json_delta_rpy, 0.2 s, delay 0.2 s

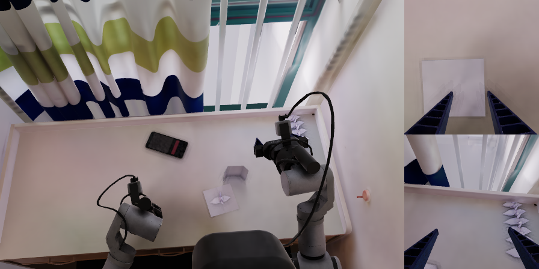R 535 -227 192, 80 11 -59, 13 -99 1, 103. L 352 223 30, 37 8 -93, 17 -99 -2, 54. Camera 41 34 1228, 45 -2 -89, -7 -100 -1

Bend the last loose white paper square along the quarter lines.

{"left": {"position": {"x": -0.6, "y": -0.5, "z": -7.2}, "rotation": {"roll": 0.1, "pitch": 0.1, "yaw": 0.5}}}
